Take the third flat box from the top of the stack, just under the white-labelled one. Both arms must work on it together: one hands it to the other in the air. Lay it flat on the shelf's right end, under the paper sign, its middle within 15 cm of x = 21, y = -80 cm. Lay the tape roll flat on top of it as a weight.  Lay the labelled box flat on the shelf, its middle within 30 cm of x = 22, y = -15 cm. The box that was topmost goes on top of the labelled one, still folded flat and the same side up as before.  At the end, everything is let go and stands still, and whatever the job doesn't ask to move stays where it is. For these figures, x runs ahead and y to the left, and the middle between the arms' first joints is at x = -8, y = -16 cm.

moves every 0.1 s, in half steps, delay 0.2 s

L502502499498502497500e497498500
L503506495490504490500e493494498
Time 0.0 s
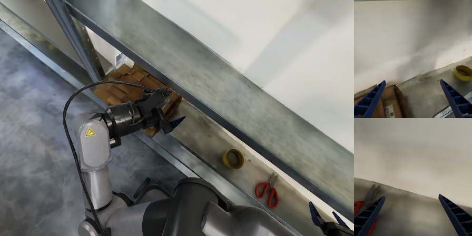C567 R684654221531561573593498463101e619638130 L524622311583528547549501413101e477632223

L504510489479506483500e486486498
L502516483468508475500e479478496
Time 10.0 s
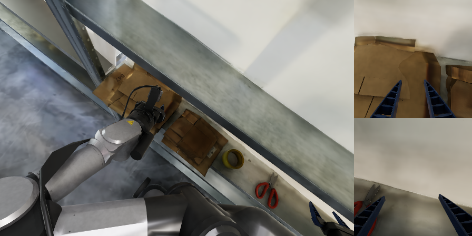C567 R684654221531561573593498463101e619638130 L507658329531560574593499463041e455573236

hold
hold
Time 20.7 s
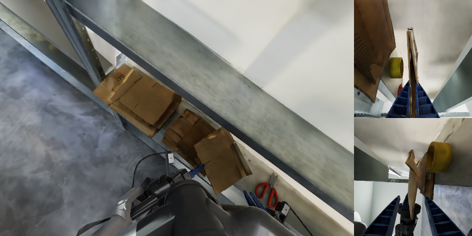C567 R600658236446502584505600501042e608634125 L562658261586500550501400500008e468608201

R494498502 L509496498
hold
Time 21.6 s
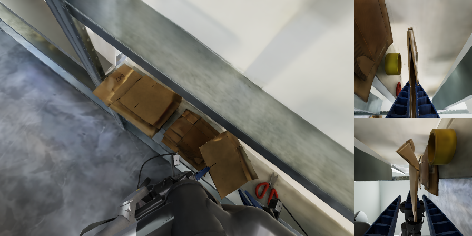C567 R597658239444501583500600500040e608636127 L565658260587500550500400499008e468609201

R474500541501500502488
R484498528501500502488
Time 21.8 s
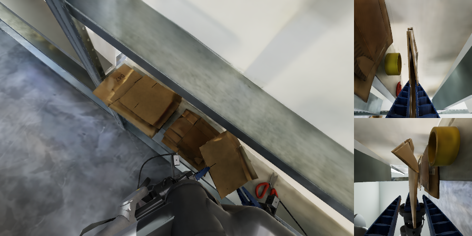C567 R594659243444501583501600499040e608637129 L565658260587500550500400500008e468609201

R493500513501502502465
R497498505501502502470e509500498
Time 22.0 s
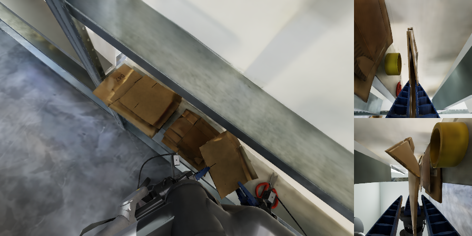C567 R592659246444500583500600500030e607639131 L565658260587500550500400500008e468609201

R498500501500500500485e512498496
R499502498499498498492
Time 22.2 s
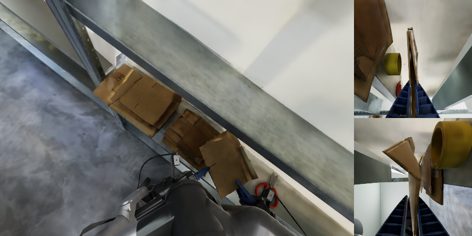C567 R592659247445499584499600500009e608639131 L565658260587500550500400500008e468609201

R500502500500500500493
R500502500500500500493
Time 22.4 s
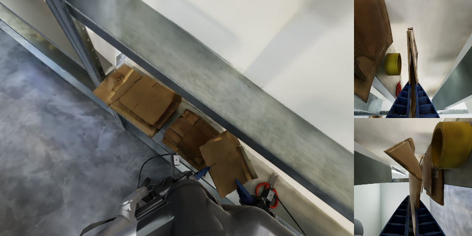C567 R592659247445500583500600500008e608639131 L565658260587500550500400500008e468609201

hold
hold
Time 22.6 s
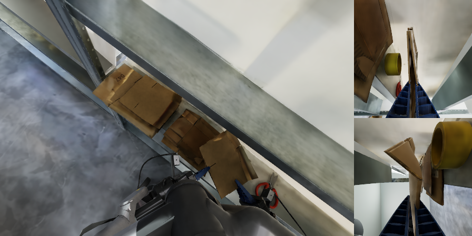C567 R592659247445500583500600500008e608639131 L565658260587500550500400500008e468609201

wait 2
L499500498500500500525
L499500498500500500525
L500502500500500500519
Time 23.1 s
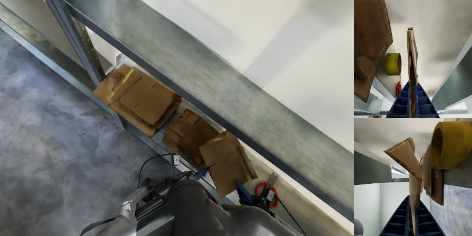C567 R592659247445500583500600500008e608639131 L565658260587500550500400499013e468609201

hold
hold
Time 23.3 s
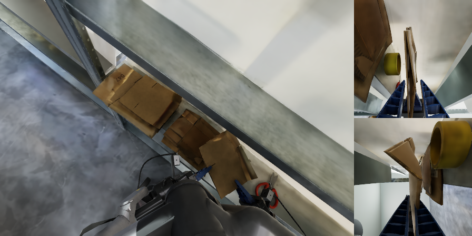C567 R591659247445500583500600500008e608639131 L565658260587500550500400499031e468609201

hold
hold
